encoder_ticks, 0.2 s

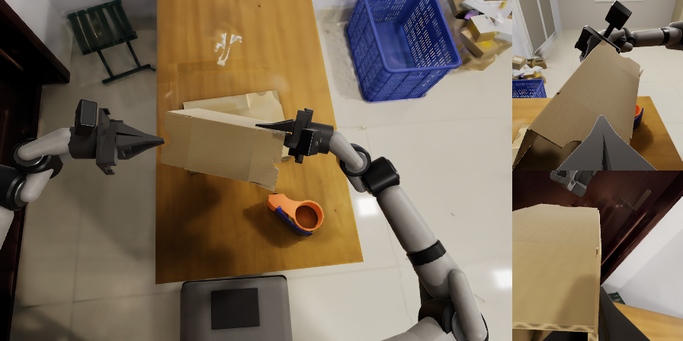R joints -52 68 -35 -108 57 -21 -48, 539 -93 305, 26 97 -3, 82 -20 54, 3. L joints -83 65 -61 -92 85 4 -71, 503 97 341, 4 -99 -14, -100 -4 -1, 0. Torso joints 419. Base. Camera 275 -45 848, 31 -6 -95, -6 -100 4
1461,2824,1646,820,2699,1812,1503,3,1103,2793,1354,1006,3018,2088,1237,0,419,0,0,2048

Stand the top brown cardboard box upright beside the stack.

1459,2816,1649,828,2719,1820,1484,0,1103,2792,1358,1006,3018,2095,1232,0,419,0,0,2048
